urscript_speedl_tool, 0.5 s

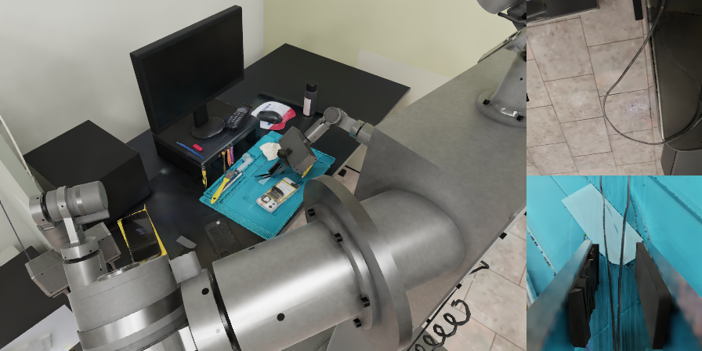R 43 944 917, -66 72 -21, -30 0 95, 20. L -407 812 402, -1 100 -1, 76 1 65, 96. Camera 958, 0 72 69, 100 -1 0

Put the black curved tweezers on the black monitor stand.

speedl(in_tool([0.001, 0.000, -0.006, 0.00, 0.00, 0.00]), a=5) # right
rq_move(214) # right
speedl(in_tool([0.000, 0.000, 0.000, 0.00, 0.00, 0.00]), a=5) # left
rq_move(0) # left
